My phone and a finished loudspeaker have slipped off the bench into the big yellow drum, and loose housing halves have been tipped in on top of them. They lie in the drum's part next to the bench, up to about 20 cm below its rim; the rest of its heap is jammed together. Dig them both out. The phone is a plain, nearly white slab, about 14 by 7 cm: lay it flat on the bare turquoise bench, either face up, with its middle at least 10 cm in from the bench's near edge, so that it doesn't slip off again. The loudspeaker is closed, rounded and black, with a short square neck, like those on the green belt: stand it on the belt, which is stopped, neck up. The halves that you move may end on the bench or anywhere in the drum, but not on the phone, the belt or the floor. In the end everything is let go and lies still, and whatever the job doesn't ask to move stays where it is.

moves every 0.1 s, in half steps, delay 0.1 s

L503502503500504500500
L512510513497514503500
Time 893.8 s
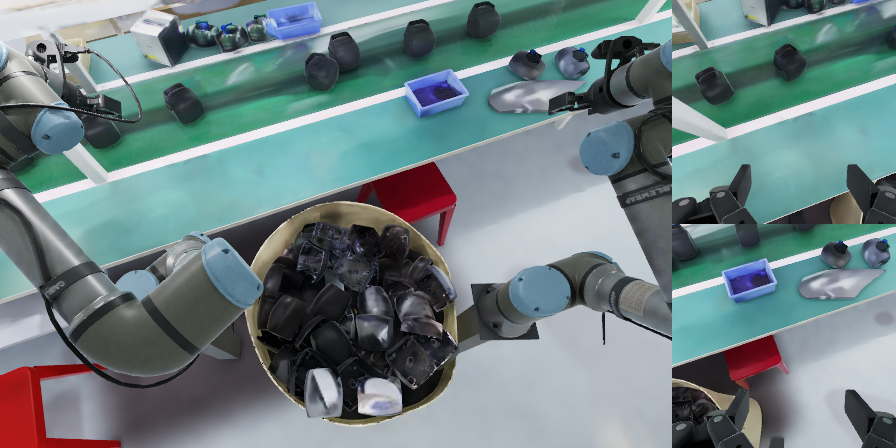C564 R632670405500589547600499502088 L362671399499589545600499504087

L528520527494530507500
L545532542492546512500
L564542552491562515500
L585554560490576517500
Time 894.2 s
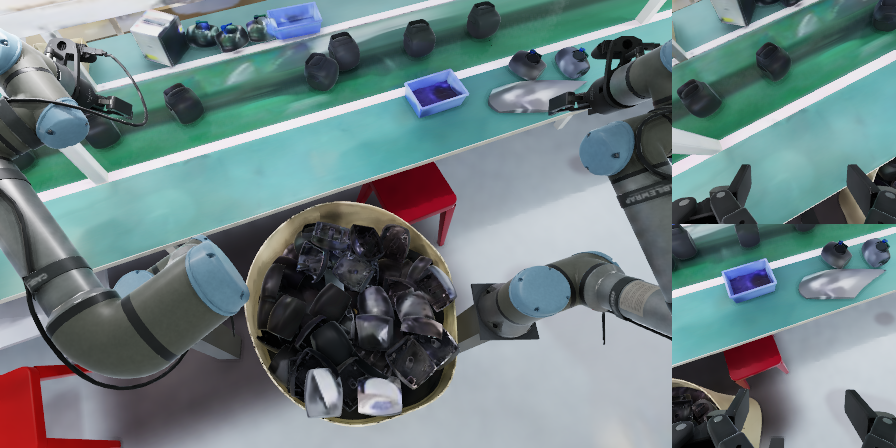C564 R632670405500589547600499502088 L369676406505591541598504479087

L608568564490588519500
L630578566491596521500
L653588559490604523500
L675600548490610523500
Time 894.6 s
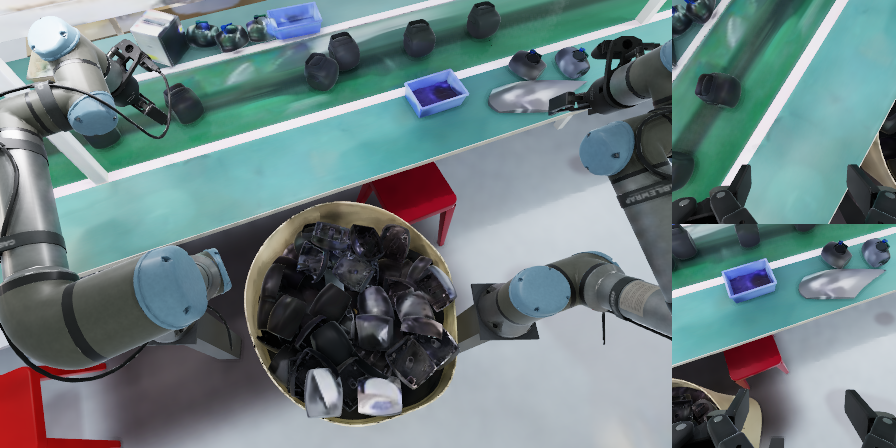C564 R632670405500589547600499502088 L392690417514595529568512428087

L692608532493616525500
L706614513495618524500
L713620489495620524500
L715622467494618522500
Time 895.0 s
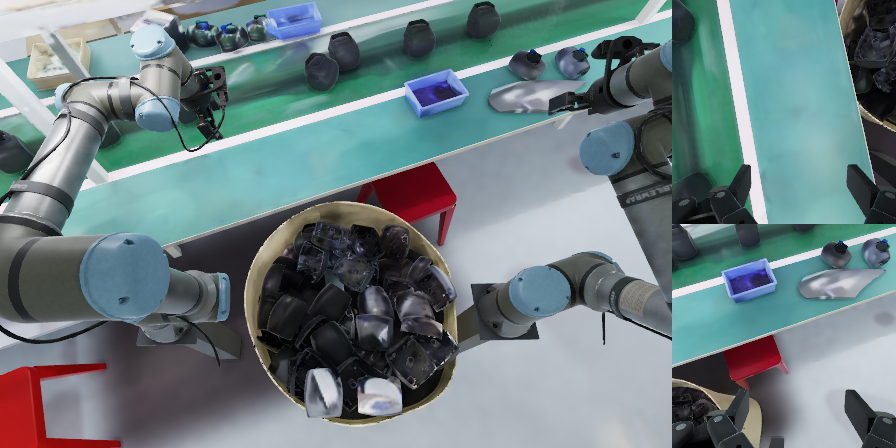C564 R632670405500589547600499502088 L428710421515598513499514401087

L707620446496614521500
L696616429497606519500
L677610415499598518500
L654602407498590516500
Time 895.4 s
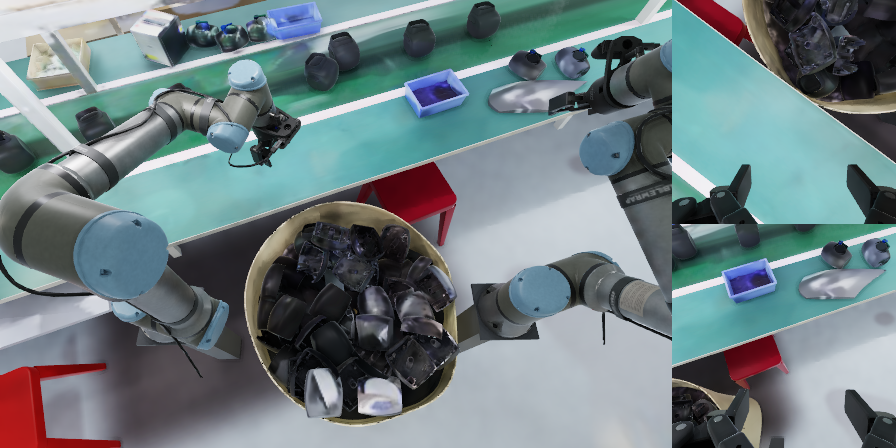C564 R632670405500589547600499502088 L464731409508600503435507424087

L629590409499578513500
L601574418498564512500
L573554436499546507500
L542534459500530504500
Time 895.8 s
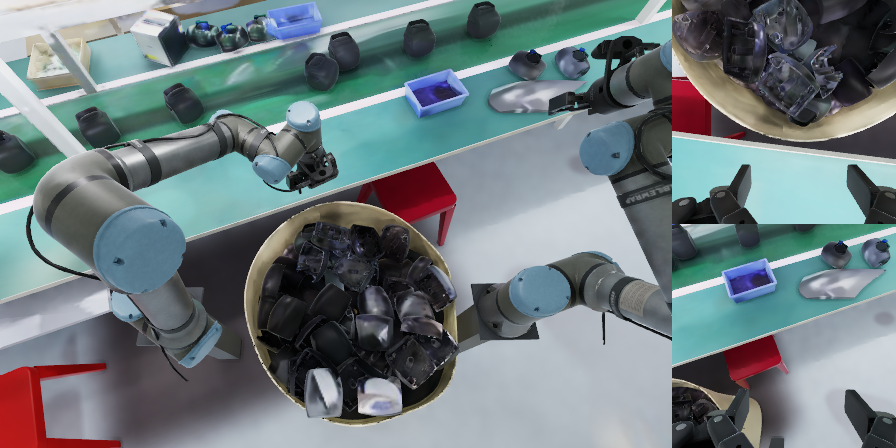C564 R632670405500589547600499502088 L483744395501600500411501455087

L519514484501512502500
L505504496
hold
hold
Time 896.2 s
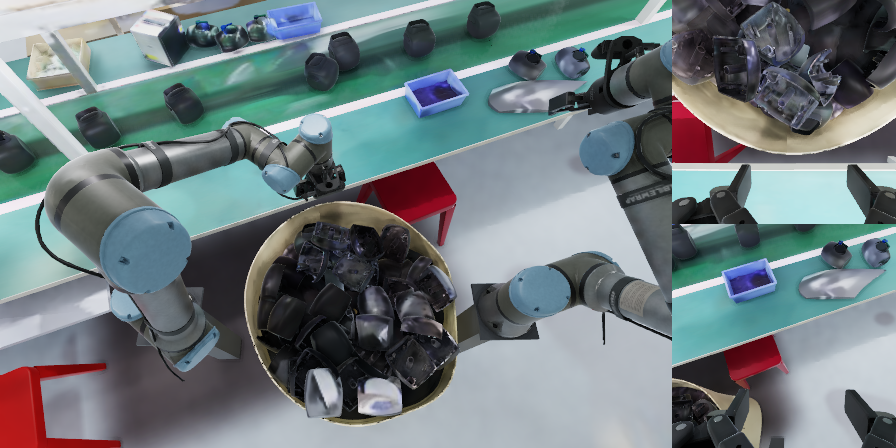C564 R632670405500589547600499502088 L486747392500600500407500463087

hold
L506514500494504502500
L522552495481512508500
L542602487466520516500
L553642476453526521500
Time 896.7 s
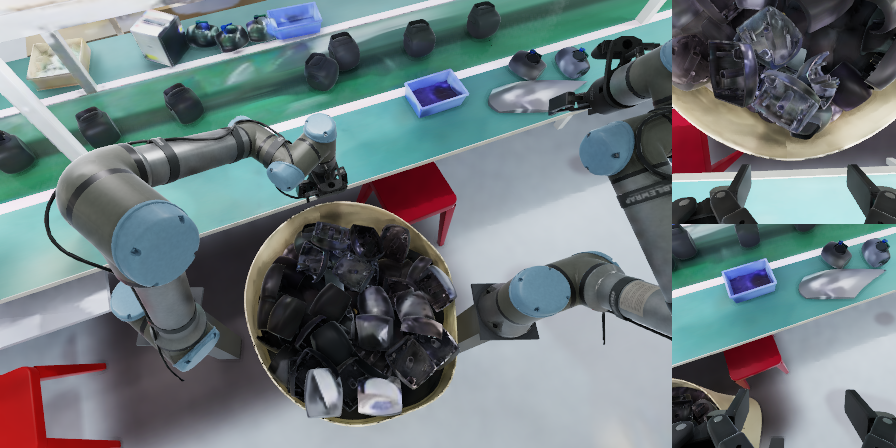C564 R632670405500589547600499502088 L490755391495599490405493469087

L550656464449526523500
L538644461454524519500
L524600469468516513500
L511548485485508506500
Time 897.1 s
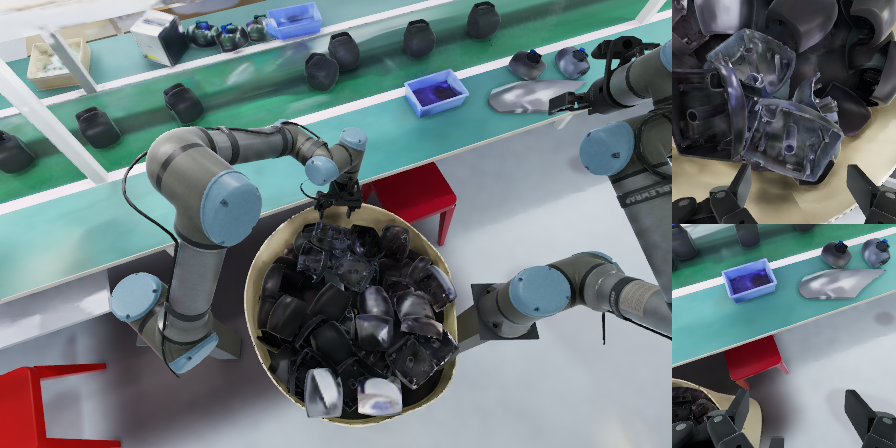C564 R632670405500589547600499502088 L497778385481592467404476486087

L502512495
hold
hold
hold
L498510496500500500460
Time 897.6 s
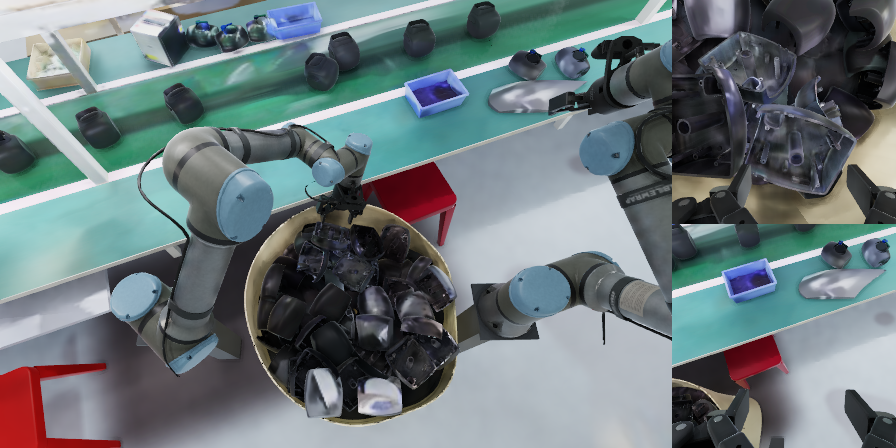C564 R632670405500589547600499502088 L498782384479591463404473490087

L494522491500500500460
L493532488500500500460
L491532489500498500472
L494526490500498500488
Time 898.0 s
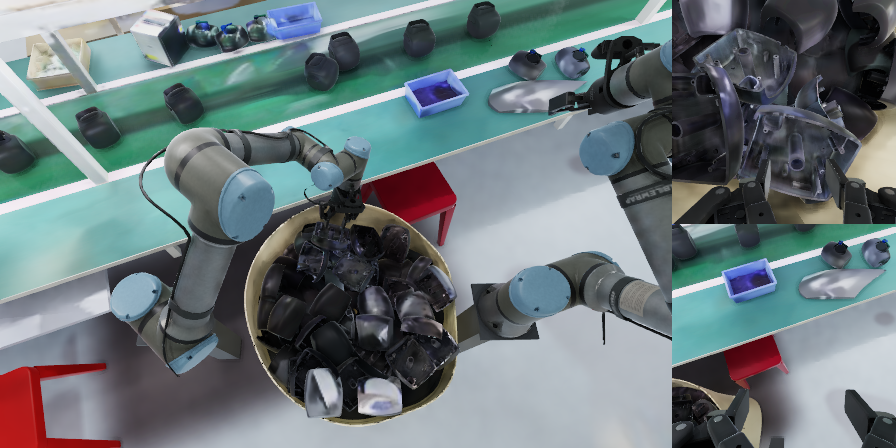C564 R632670405500589547600499502088 L497786383479591464404474489046

L494526490
L494528490
L491532489
L493532488
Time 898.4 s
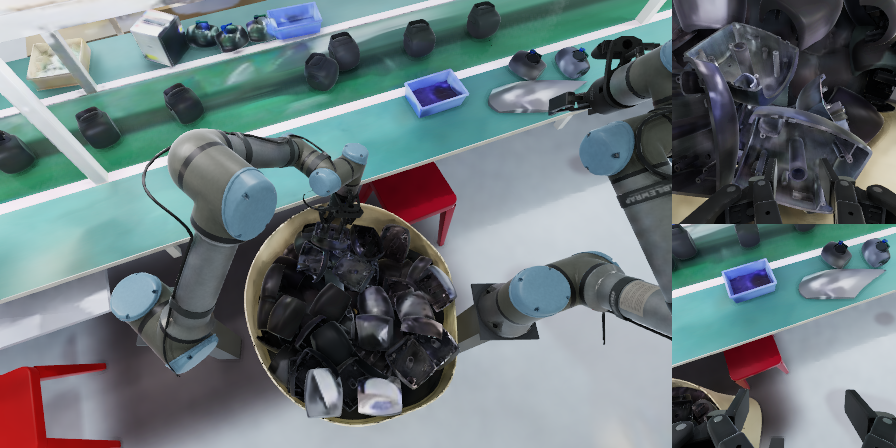C564 R632670405500589547600499502088 L495791381479591463404474489042

L494526490
L497516493497500499460
L498506496497500499460
L499502498498500501460
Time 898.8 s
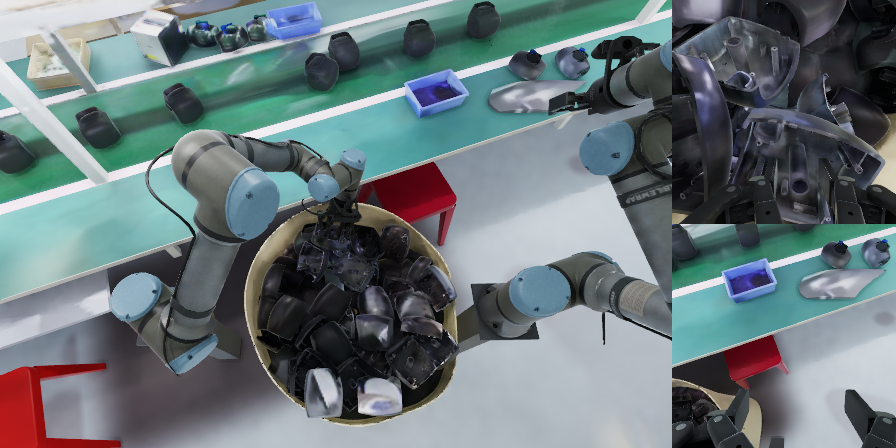C564 R632670405500589547600499502088 L495794379480591463404474489026

L498502501500500500474
L498502501500500500483
L500502500500500500483
L498500501500500500483
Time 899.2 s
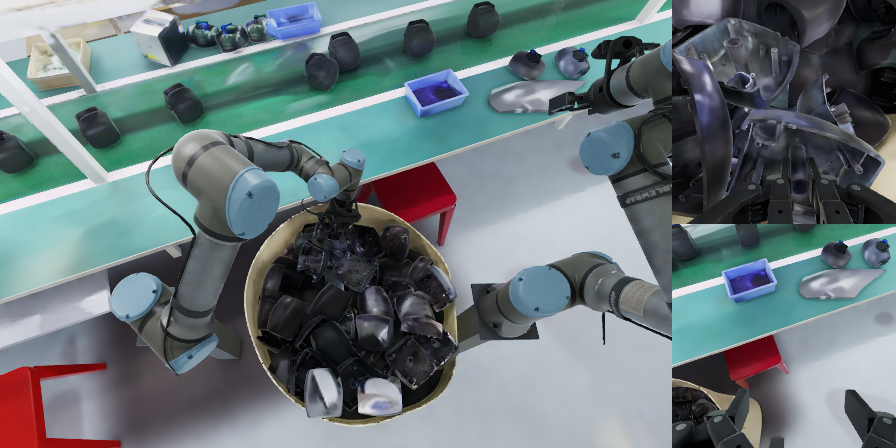C564 R632670405500589547600499502088 L495794379480591463404474489017

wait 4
L500488500
L500476500
L500466500
L501464502
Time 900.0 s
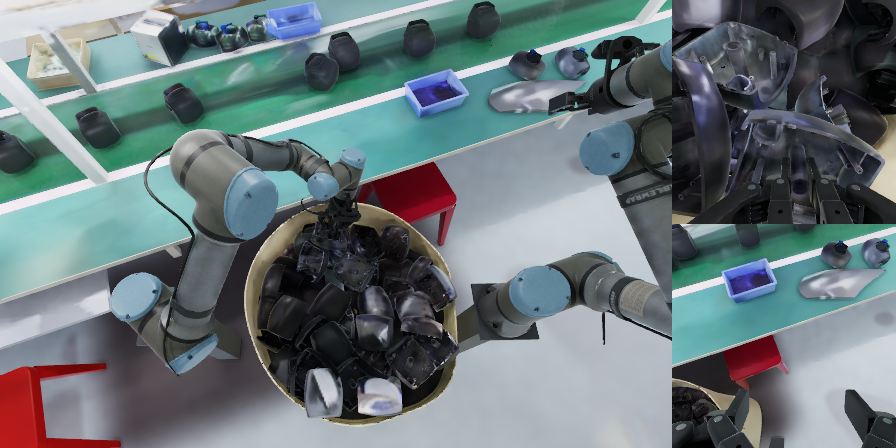C564 R632670405500589547600499502088 L494791379479590462404474489017

L501464502
L501462502
L501462502
L501462502
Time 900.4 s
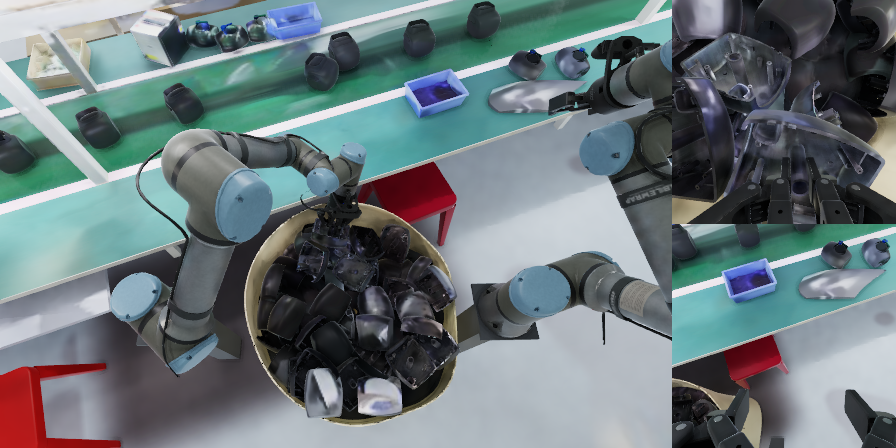C564 R632670405500589547600499502088 L494785379479590462404474489017

L502474504
L502484504
L501494502
L501496502
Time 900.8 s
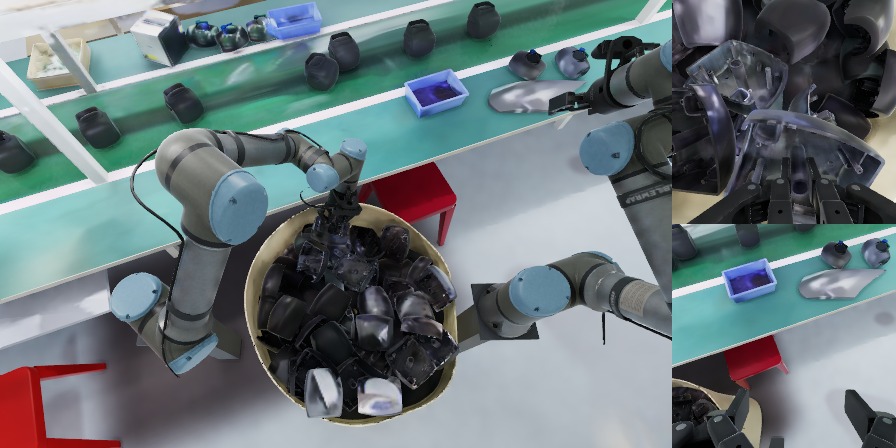C564 R632670405500589547600499502088 L494782379480590463404474489017

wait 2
L513450542510498498490
L528356618530492494490
L532312647540488492490
L517372595528490495490
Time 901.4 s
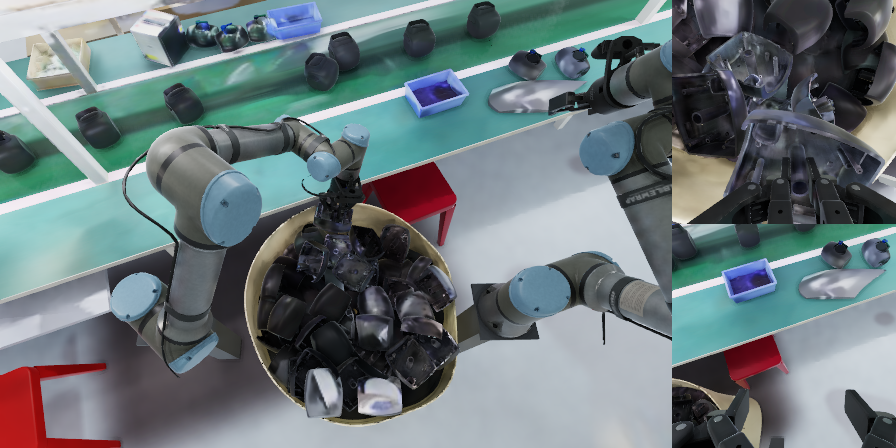C564 R632670405500589547600499502088 L498762396483596475404479482017

L504460526508496499490
hold
hold
hold
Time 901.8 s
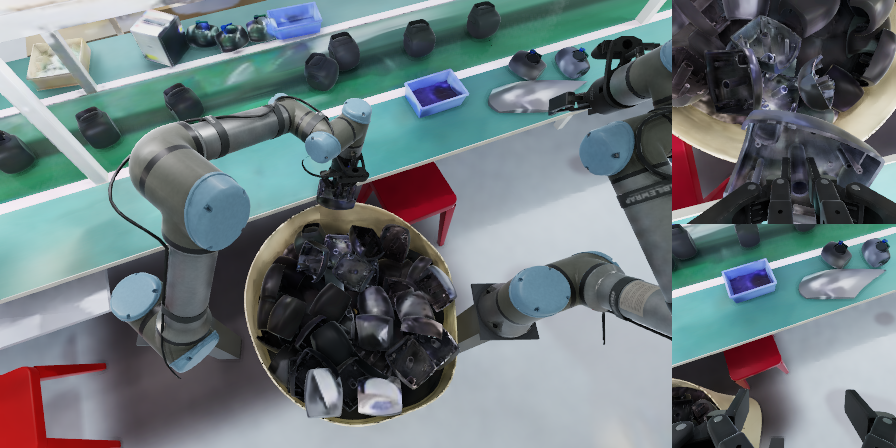C564 R632670405500589547600499502088 L499757399484596479404480479017

hold
L507504527508500499490
L526502595526494496490
L545498680546488492490
L552488729560482489490
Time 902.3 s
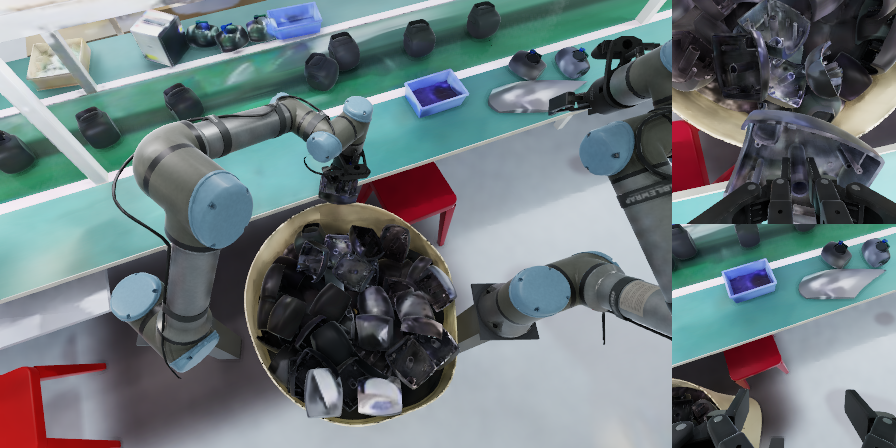C564 R632670405500589547600499502088 L503757414487599492405485474017

L544480720558480489490
L526480655544484491490
L513488575520492496490
L501498519
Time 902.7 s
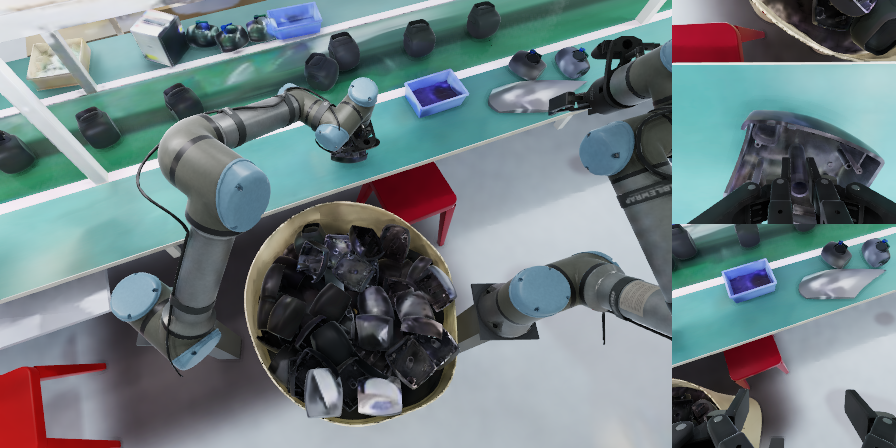C564 R632670405500589547600499502088 L509755443492598518407499463017

hold
hold
hold
L499514498
L499526498
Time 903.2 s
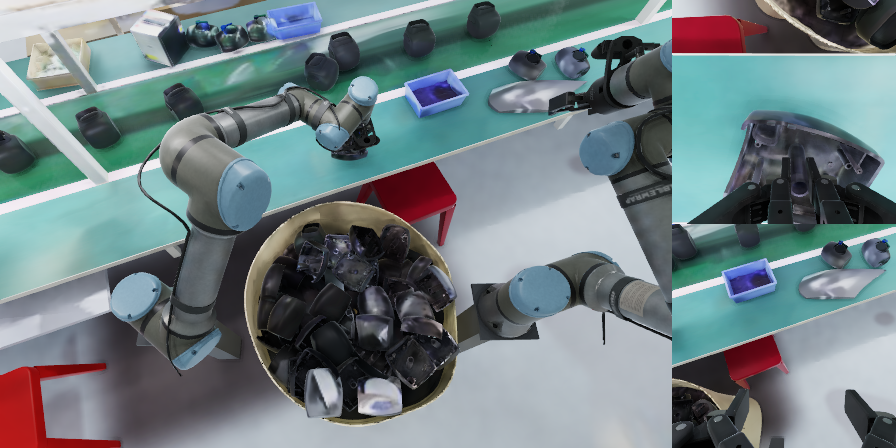C564 R632670405500589547600499502088 L509755444492598519407500463017

L499534498
L500534500
L500526500
L502514499499500498525
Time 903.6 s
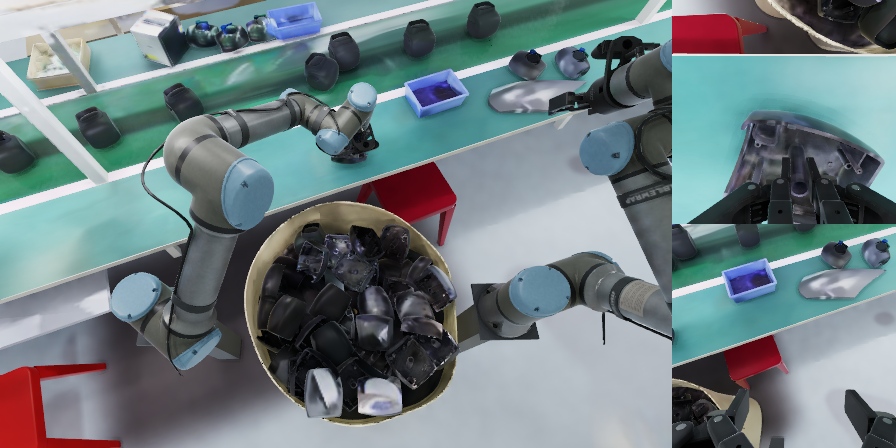C564 R632670405500589547600499502088 L509760444492598519407500463017

L500504500499500498525
L500502500499500498525
L500500500500500500516
hold
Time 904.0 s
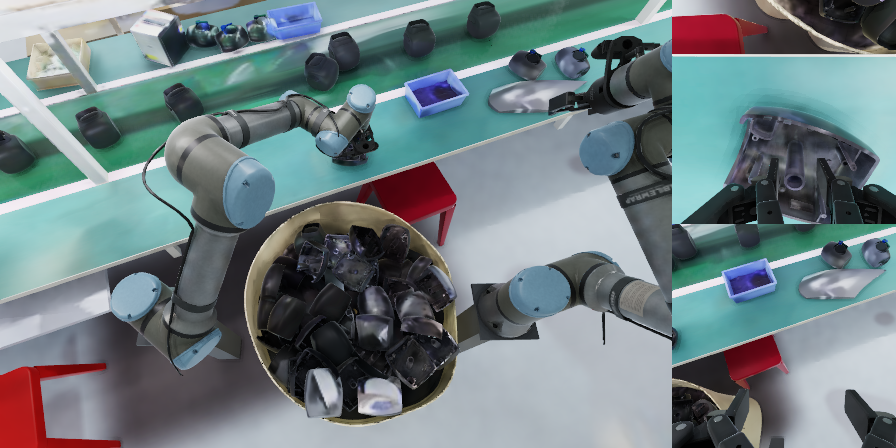C564 R632670405500589547600499502088 L509761444493598519407500463042

hold
hold
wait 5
L499486498500500500510
L501476497500500500510
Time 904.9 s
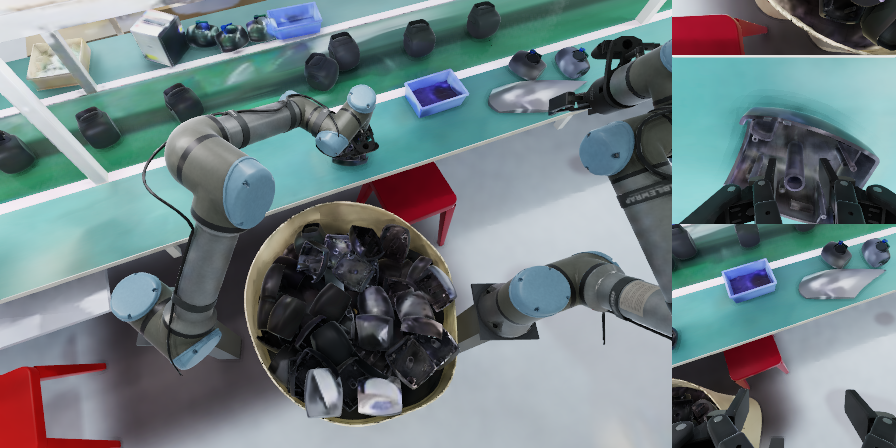C564 R632670405500589547600499502088 L509761444493598519407500463042

L500464496499500498509
L503464497
L502464495
L501466497
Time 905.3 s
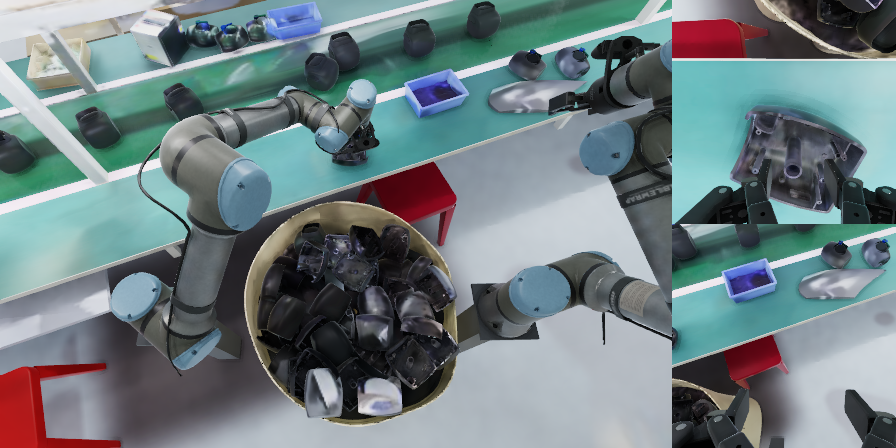C564 R632670405500589547600499502088 L509755443493598518407500463052

L501472497498500501500
L504472494492500497536
L505472491487500494536
L504468490482500492535
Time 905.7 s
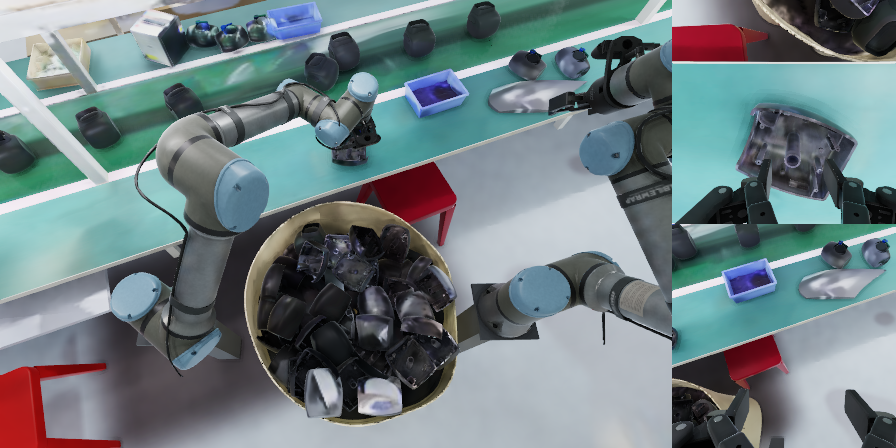C564 R632670405500589547600499502088 L510750442494599514407500463065

L504466490482500492522
L502476495489500494509
L501488497
L499496503
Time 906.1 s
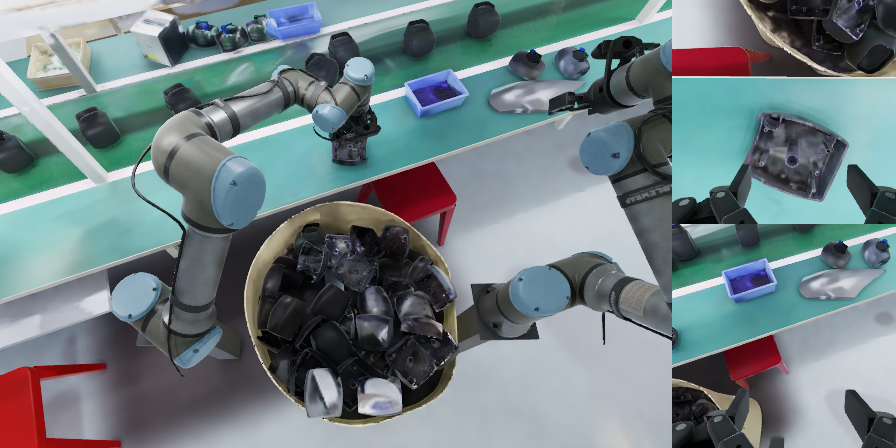C564 R632670405500589547600499502088 L510746441498600506407500463087

hold
hold
L495498489
L484500461
L468504422497500499500
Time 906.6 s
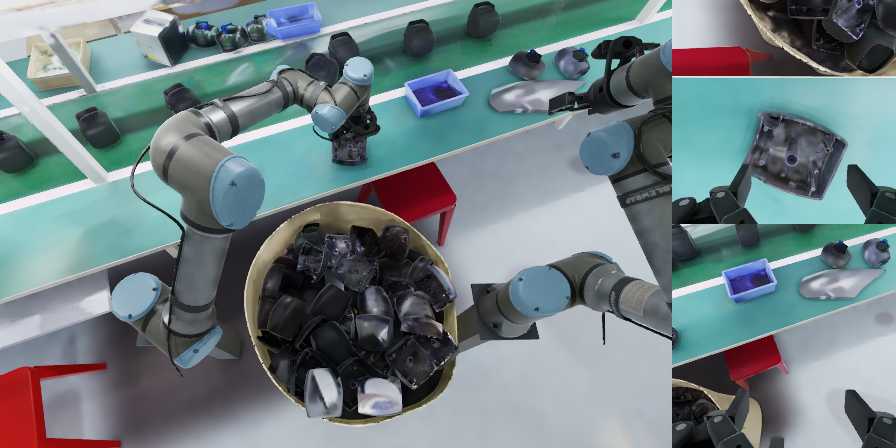C564 R632670405500589547600499502088 L509746439498600506407501463087

L453508383496500500500
L441512354493500499500
L430518338493502499500
L426522338494502496500
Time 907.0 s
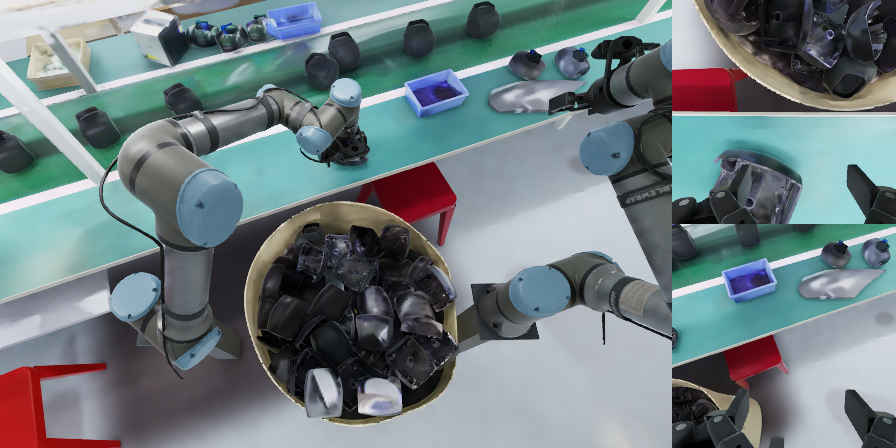C564 R632670405500589547600499502088 L499748415499600503407500463087

L428526350
L440522378497500497500
L461516419
L481508464
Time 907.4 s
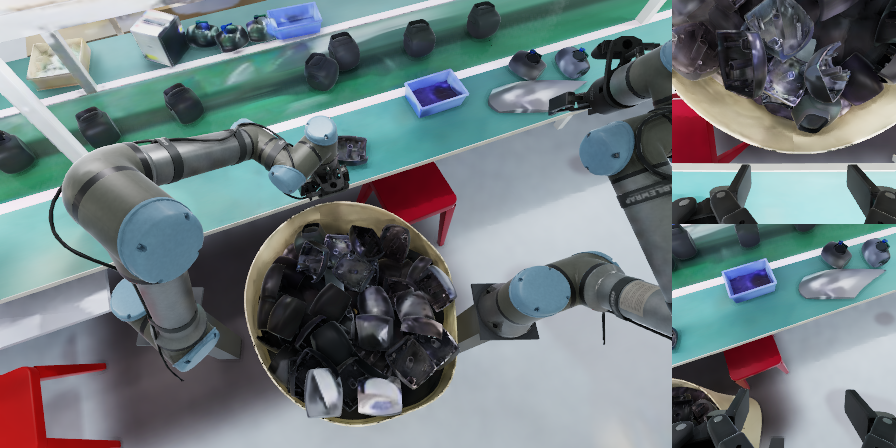C564 R632670405500589547600499502088 L487752391500600500407500464087

L496502491
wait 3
L499506498498502501500
L498520496497508499500
L497540493496516495500
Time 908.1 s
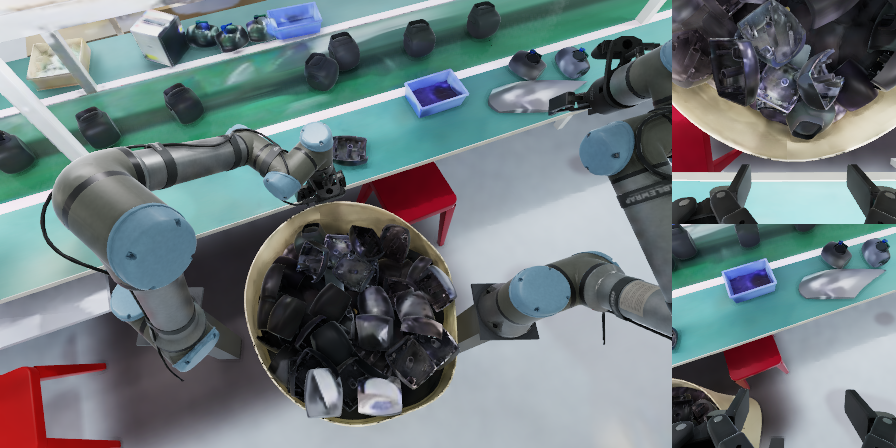C564 R632670405500589547600499502088 L487753390500600500406500465087

L492560486497526493500
L487576479495534489500
L482588473495542487500
L480594467496546484500
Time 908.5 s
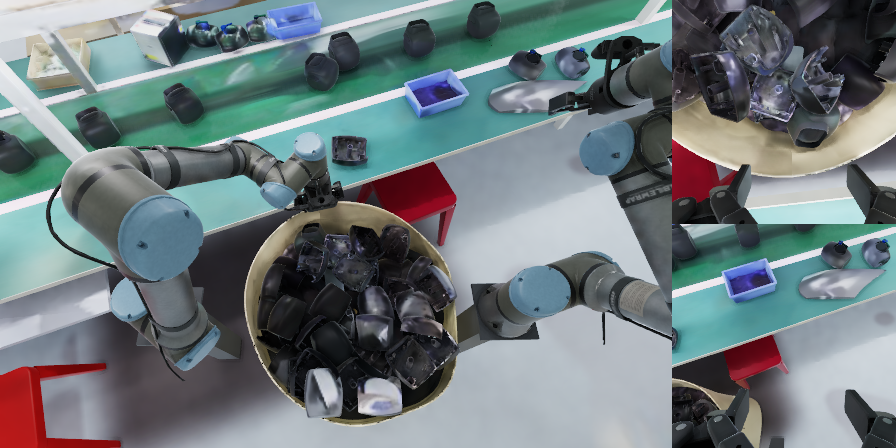C564 R632670405500589547600499502088 L485763388505600497402505481087

L476594458498550484500
L475592450500550483500
L474584446501552480500
L474576441502552480500
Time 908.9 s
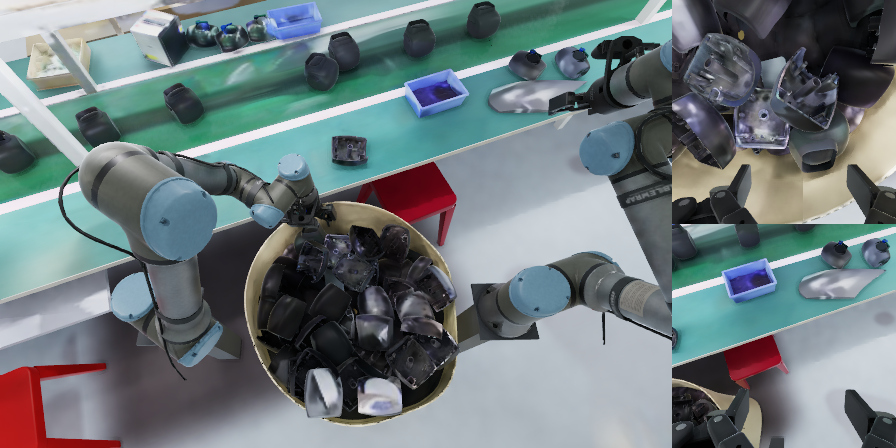C564 R632670405500589547600499502088 L481781379516598493403517515087

L473566440504552479500
L473554438505548481500
L476544441508542482500
L480532446508536484500
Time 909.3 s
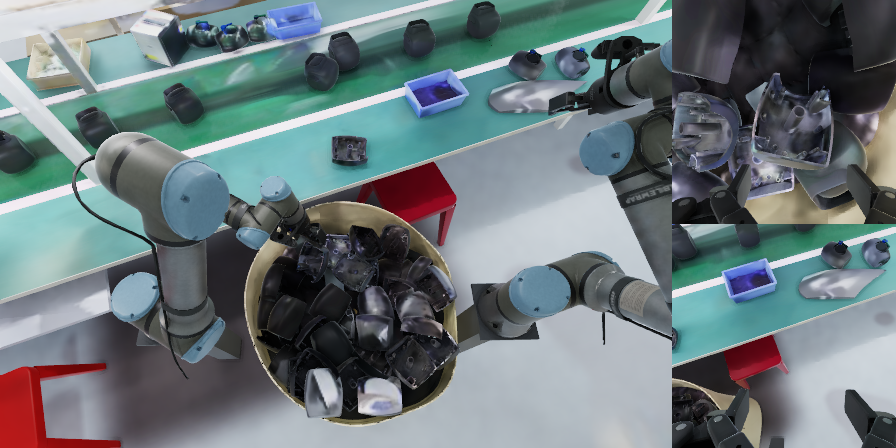C564 R632670405500589547600499502088 L476792368526596490415528545087

L484524455507530486500
L488514466504524490500
L491510478501514493500
L495504489501506497500
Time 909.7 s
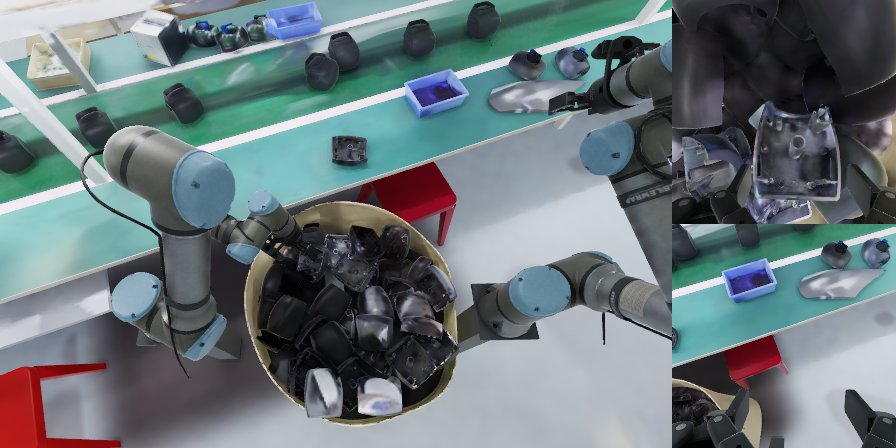C564 R632670405500589547600499502088 L474795361531594489425531559087

L498502496
hold
hold
hold
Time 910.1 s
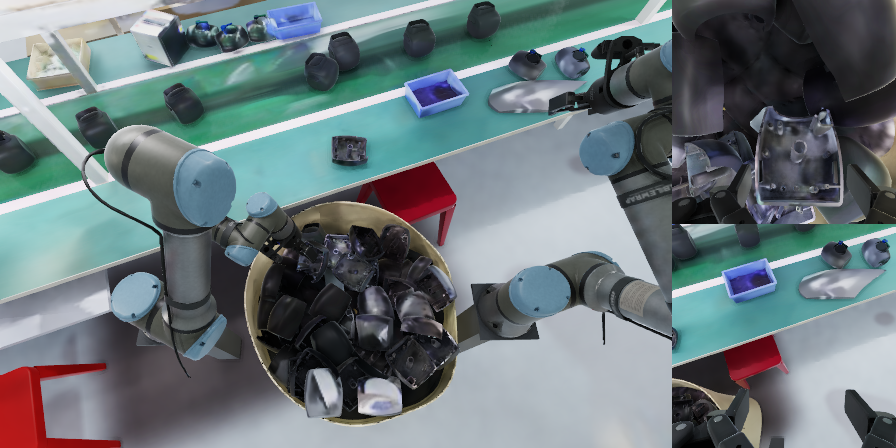C564 R632670405500589547600499502088 L474795361531594489426531559087

hold
L503512501502500499460
L504524500504500498460
L506534500505498496460
L507534497505498496472
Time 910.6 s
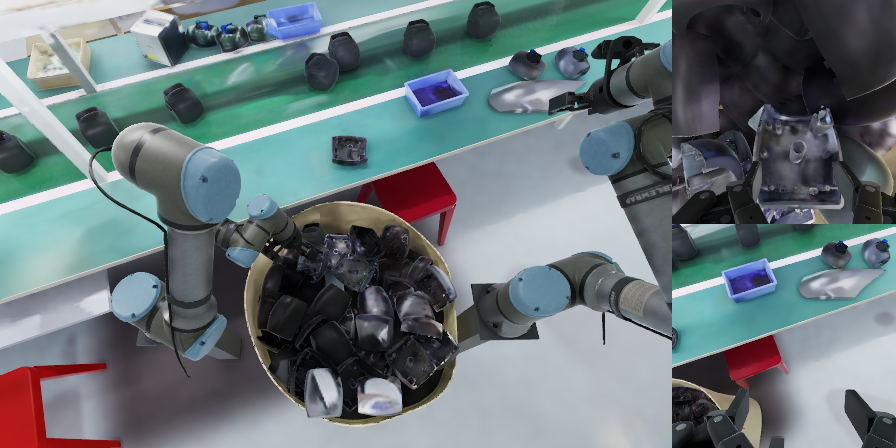C564 R632670405500589547600499502088 L475798361532594491426531560055

L507534497505498496488
L506528498
L506528498
L507528497
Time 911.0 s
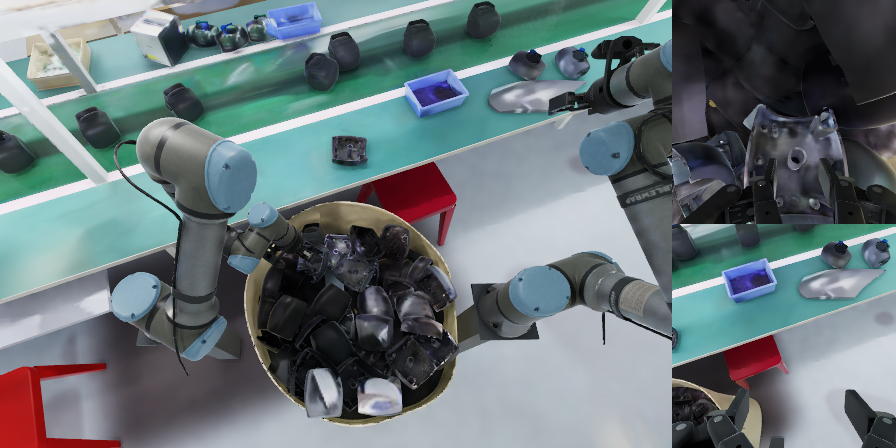C564 R632670405500589547600499502088 L476803361534594493426531560042

L511532495
L509530496
L507524497
L504512498502500499460
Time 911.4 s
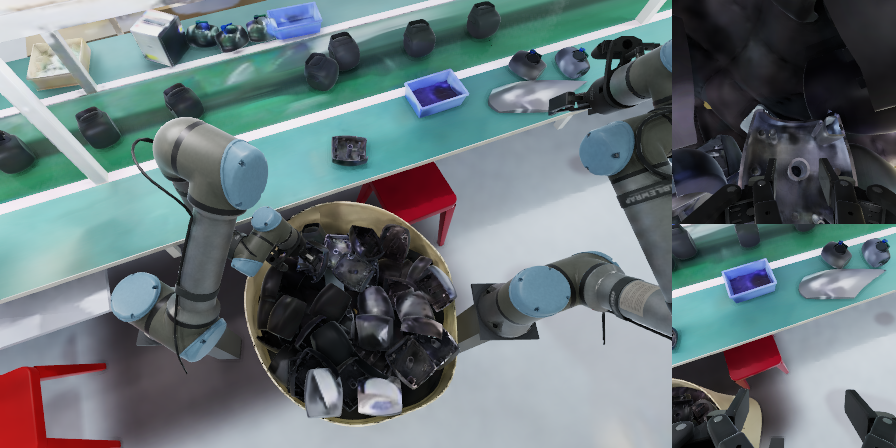C564 R632670405500589547600499502088 L478808361534594493426531560042

L502504499502500499460
L499502498500500500460
L499502498498500501474
L499502498498500501481
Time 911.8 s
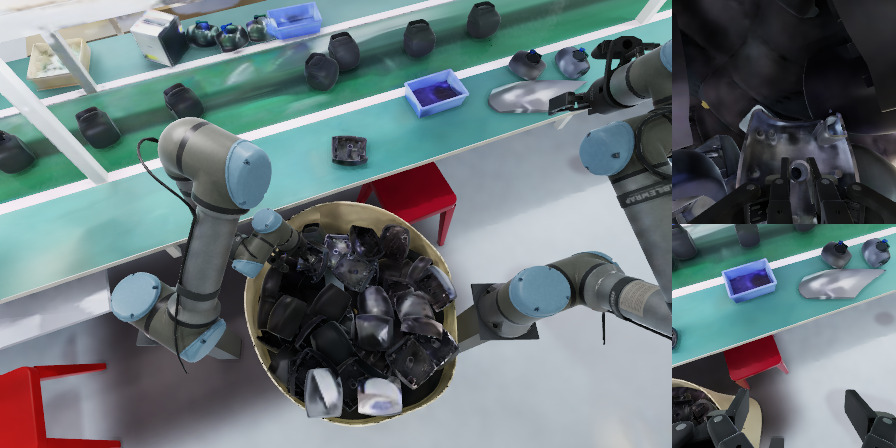C564 R632670405500589547600499502088 L478809361534594494426531560019

L497502499501500502481
L497502499501500502481
hold
hold
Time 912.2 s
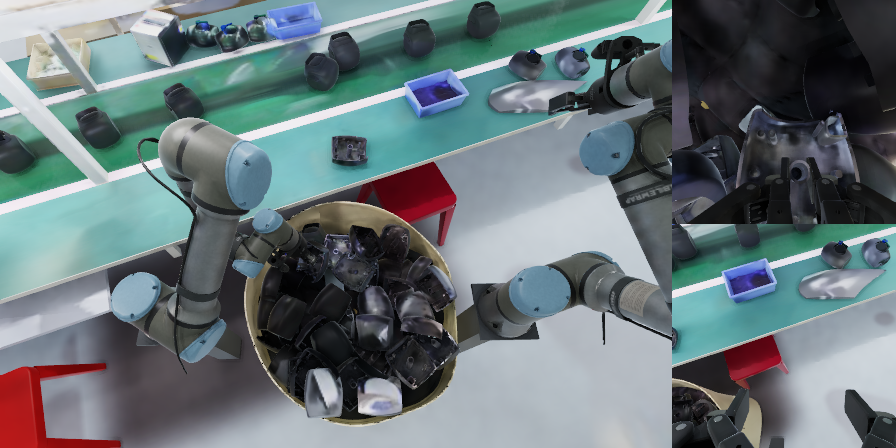C564 R632670405500589547600499502088 L478809361534594494426530560018

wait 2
L497490499
L497478499
L499466498
L500466500
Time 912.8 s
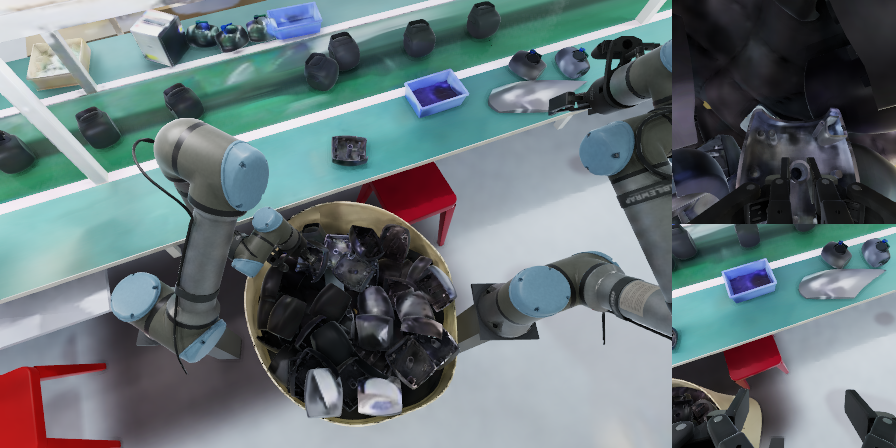C564 R632670405500589547600499502088 L478806360534594494426530560018

L500466500
L500466500
L500466500
L500466500
